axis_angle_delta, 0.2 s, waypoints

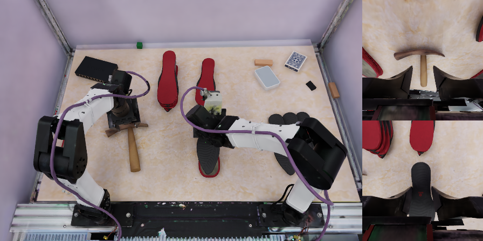R 294 -47 75, 71 2 -70, 0 -100 -2, 57. L 311 249 67, 25 5 -97, 20 -98 0, 61. Camera -165 15 956, 49 3 -87, 1 -100 -3

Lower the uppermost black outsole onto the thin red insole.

right position: 0.2 -0.3 -0.2; rotation: -0.84 -0.13 -0.52 1.3; gripper: 3.0
left position: 0.0 0.0 0.0; gripper: 6.0
